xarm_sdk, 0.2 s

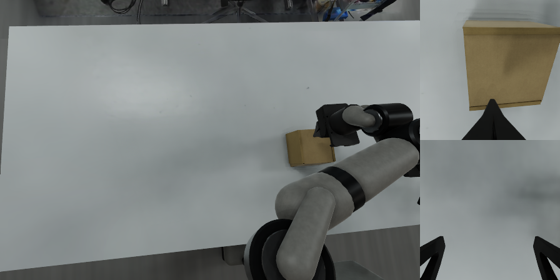R 314 -186 96, 2 0 -100, 1 100 0, 89. L 404 38 119, -15 0 -99, -99 -2 15, 0. Camera 347 381 624, 12 -8 -99, -7 -100 7
right.set_servo_cartesian([313.6, -185.7, 96.4, 179.9, 1.1, 179.4])
right.set_gripper_position(844)
left.set_servo_cartesian([404.2, 38.2, 118.8, 171.5, 0.3, -88.7])
left.set_gripper_position(0)

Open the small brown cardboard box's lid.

right.set_gripper_position(841)
left.set_servo_cartesian([407.0, 26.9, 117.4, 171.3, 0.2, -89.7])
